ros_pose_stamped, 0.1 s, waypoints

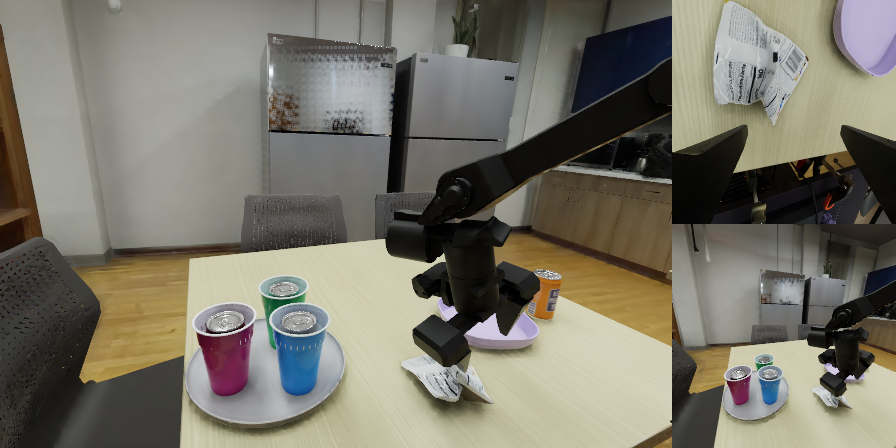R 303 60 107, 4 -37 -93, 8 -92 37, 86. Camera 19 425 393, 88 -39 -26, -40 -92 3
pose: {position: {x: 0.3029, y: 0.0596, z: 0.1071}, orientation: {x: 0.981, y: 0.045, z: 0.010, w: 0.191}}
gripper: {position: 0.0856}

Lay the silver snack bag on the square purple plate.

pose: {position: {x: 0.3023, y: 0.0596, z: 0.0896}, orientation: {x: 0.981, y: 0.045, z: 0.010, w: 0.191}}
gripper: {position: 0.0618}
